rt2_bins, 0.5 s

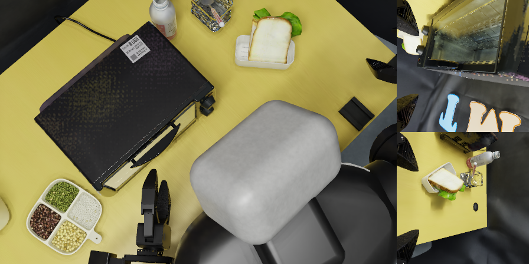R 261 -445 230, 74 32 -58, 37 -93 -4, 92. L 218 117 209, 86 -48 -15, 21 6 98, 92. Camera 92 85 1173, 17 -8 -98, -44 -90 0

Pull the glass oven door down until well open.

0 128 128 128 128 128 128 0 136 128 125 131 119 129 44
